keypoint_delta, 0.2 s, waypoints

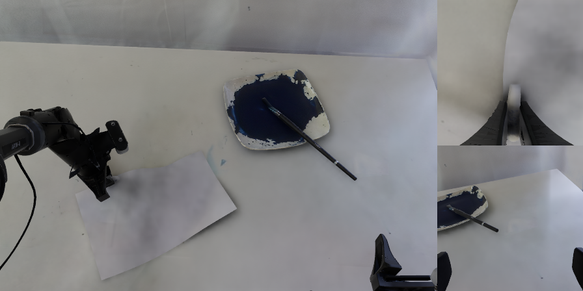R 312 563 170, 9 28 96, 98 13 -13, 100. L -247 698 366, 16 99 5, 45 -2 -89, 8. Camera 711, 0 84 55, 100 0 0

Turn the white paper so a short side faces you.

L488492504495500516496500498
